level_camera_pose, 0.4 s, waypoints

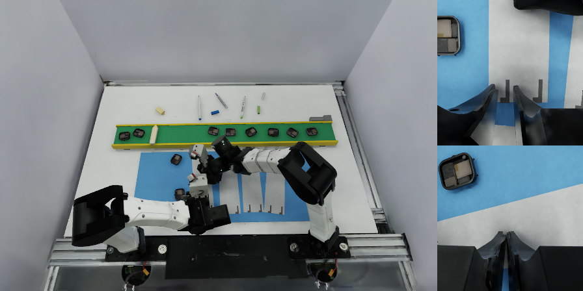R -68 940 410, -77 63 -4, 16 24 96, 0. L -76 928 303, -8 71 70, 99 1 10, 20. Camera 962, -1 86 52, 100 1 0
R483735352423563496516524596000 L481732326492571570599501510020

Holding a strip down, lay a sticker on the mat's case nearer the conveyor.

R484737351425566494516527595000 L482735326492571570599501510019
